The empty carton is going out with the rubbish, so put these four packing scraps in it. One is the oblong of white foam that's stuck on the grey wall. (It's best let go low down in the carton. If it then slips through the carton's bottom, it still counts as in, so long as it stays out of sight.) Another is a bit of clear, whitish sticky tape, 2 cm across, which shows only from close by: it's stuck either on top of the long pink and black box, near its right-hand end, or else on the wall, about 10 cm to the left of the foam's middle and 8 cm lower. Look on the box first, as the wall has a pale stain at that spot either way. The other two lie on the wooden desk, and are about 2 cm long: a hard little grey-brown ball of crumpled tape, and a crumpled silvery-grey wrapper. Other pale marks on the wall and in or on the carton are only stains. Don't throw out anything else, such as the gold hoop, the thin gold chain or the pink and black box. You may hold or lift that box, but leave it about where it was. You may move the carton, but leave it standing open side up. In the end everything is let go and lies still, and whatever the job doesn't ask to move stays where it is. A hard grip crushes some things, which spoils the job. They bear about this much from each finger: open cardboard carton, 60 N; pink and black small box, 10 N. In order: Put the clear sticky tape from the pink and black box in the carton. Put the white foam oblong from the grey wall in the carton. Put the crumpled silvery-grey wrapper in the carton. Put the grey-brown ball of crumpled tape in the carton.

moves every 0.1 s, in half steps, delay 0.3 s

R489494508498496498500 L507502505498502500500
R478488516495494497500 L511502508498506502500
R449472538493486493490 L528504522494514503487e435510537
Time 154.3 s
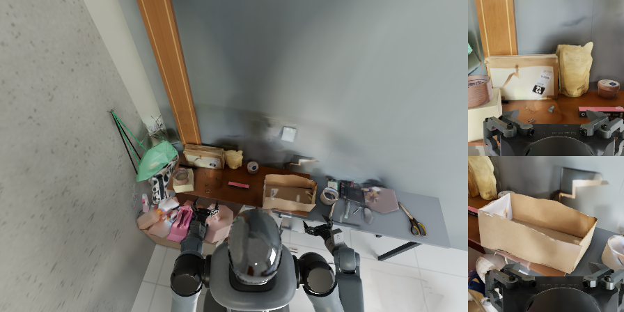C557 R593815361480557579596497526103e592771213 L459816391516527595599503483103e442794229

R428464554490480489490e640488581 L539510530491520506487e420518557
R408456569490472485484e741392642 L556508544489528508474
R397466565483468482489 L569514550485532508481
R391480564481468481485e701324770 L572512559485534510471
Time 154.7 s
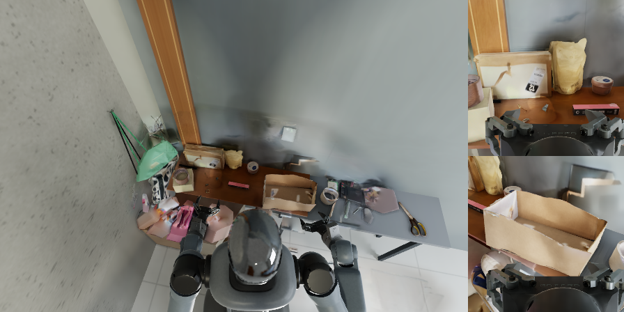C557 R586813366478562575595496532098e603770223 L463817394522531593597504476097e435796235

R389486568481468481490e624284810 L579514562485538510480
R402490572483470480485 L574520561485538510470e433510654
R405498578484470478489e439226805 L568528558483536511479e439494655
R402502582484470476484e384284763 L561540553483536511471
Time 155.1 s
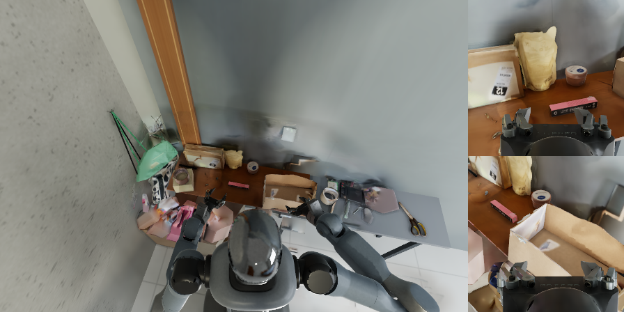C557 R565806380470572562586493550080e643740264 L478821404541543581588506453065e422802257

R401504589484470476489e359358713 L556546550483534511480
R400512587485470482484 L542550538485528510477
R408524581483472482489 L533546531487524508485
R415544578483472482482 L524542525489520506487
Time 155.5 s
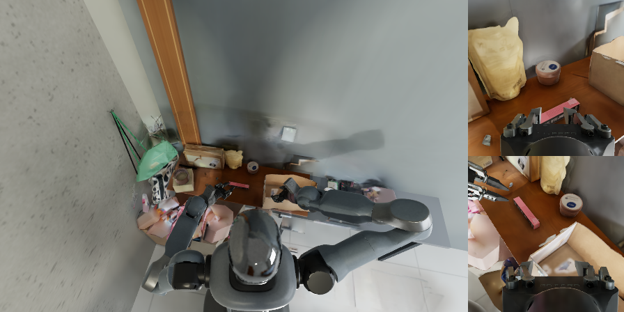C557 R544806394468583545572490569063e635697319 L493826414557554561571504430031e412802286

R419560576483470482487e341494610 L516534522493516505493
R437582565483472482483e341512596 L510526513495510505500
R451590562485474482488 L507518507496504503500e490484528
R473588545488480486488 L503508504e486484516
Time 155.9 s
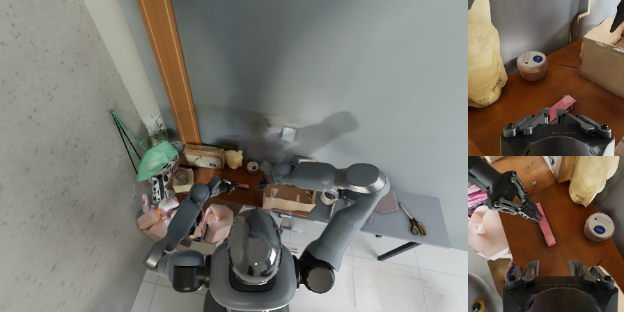C557 R524813407471592525553493585044e607689347 L500835419564562546557501418009e410798305

R479574536492486489493 L497504505
R492550524495492493494
R494532515497494496500
R500514510
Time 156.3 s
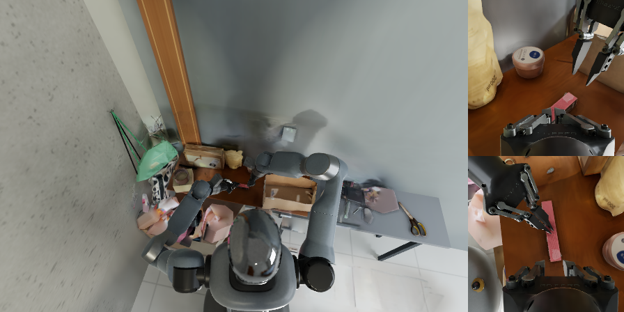C557 R514830415478597510535498594027e581696363 L502838420564564542555500416006e408795310

R501504504 Le491492506
Le491492506
hold
hold
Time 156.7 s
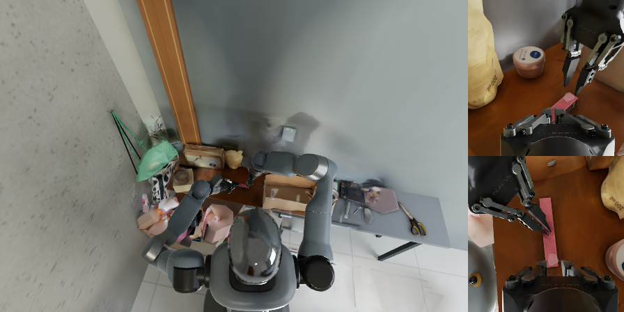C557 R513836418480598507532499595022e575701366 L502838421565564542555500416006e408795310

hold
hold
R498506500 L500504498
R498510500498500498500 L498508498
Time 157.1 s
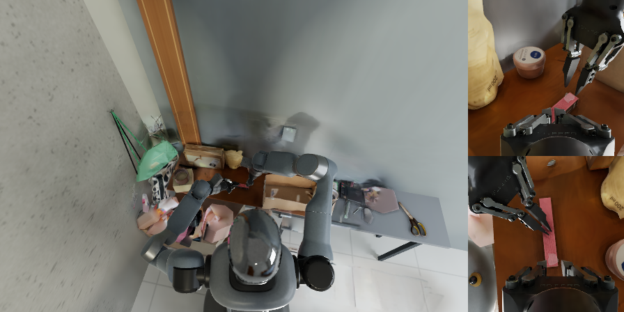C557 R513836418480598507532499595022e575701366 L501838421564564542555500416006e408794311

R498510498 L498508498
R500508500 L498508498e487488506
R500510498 L500508498e485484508
R500510498 L498506500
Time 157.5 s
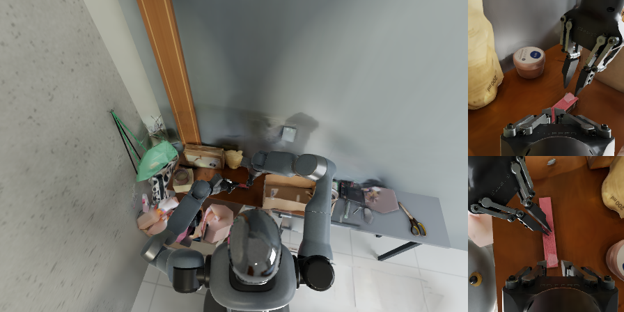C557 R513837418481598506532500595022e575702366 L502838421565564542555500416006e407794311

R500508498 L500504500
R500504500 L500504500
hold
Le487484510
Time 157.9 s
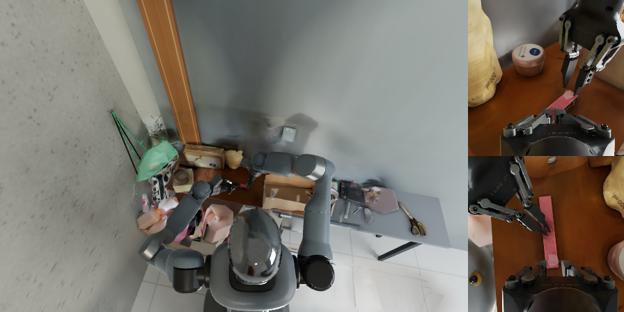C557 R513838418481598506532500595022e574703366 L501839420564564542555500416006e405792311

L500504500e483482511
L496504501
hold
L499504496
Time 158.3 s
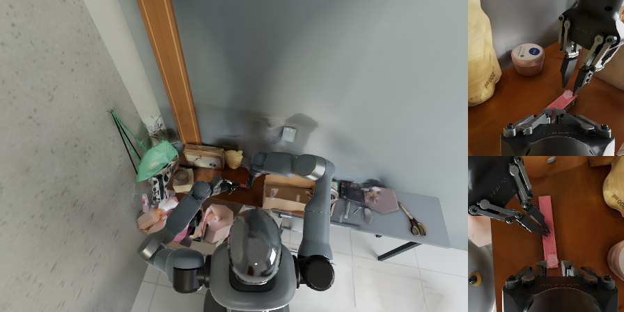C557 R513838418481598506532500595022e574703366 L502840420565564542555500416006e404791312

L499504496
L499506496e483480511
L499506496e480476513
L499506496
L500506498
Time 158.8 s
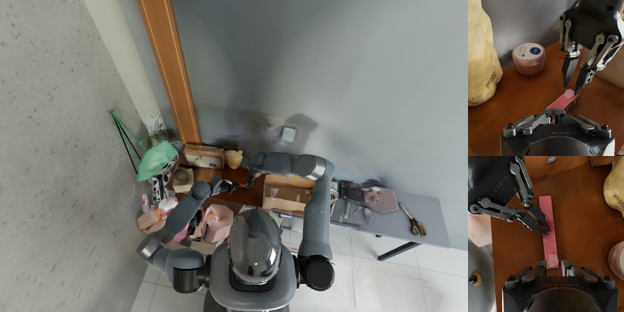C557 R513839418481598506532500595022e574703366 L501840420565563543555500416006e404791312

L500500500
hold
hold
hold
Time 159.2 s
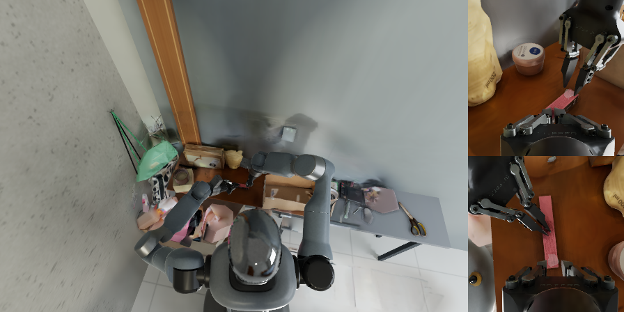C557 R513839418481598506532500595022e574703366 L501840420565564542555501416005e402788314

hold
hold
hold
hold
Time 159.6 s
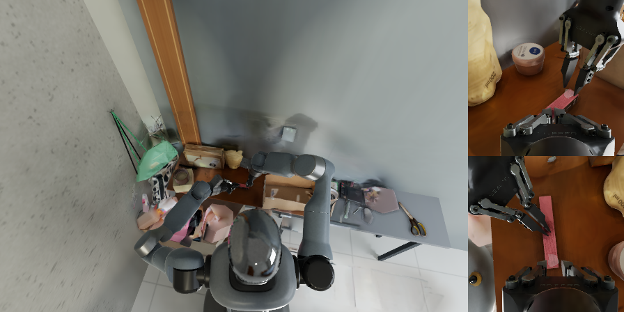C557 R513839418481598506532500595022e574703366 L501840420564564542555500416005e402788314

R500502500
R500504500
R500504500
R500504500
hold
